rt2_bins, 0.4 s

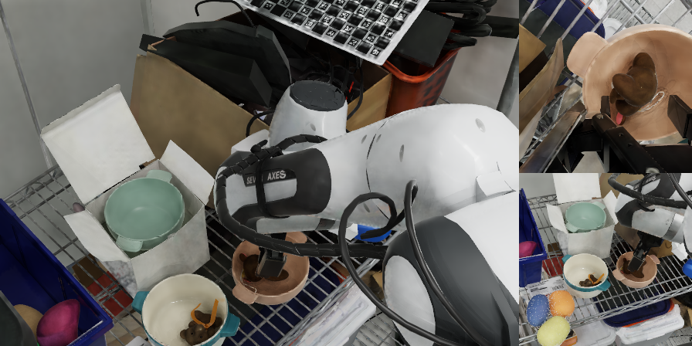R 672 -208 61, 12 14 -98, -73 69 1, 59. Camera 169 237 1030, 49 -43 -76, -66 -76 0

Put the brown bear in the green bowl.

0 125 129 116 128 128 128 98
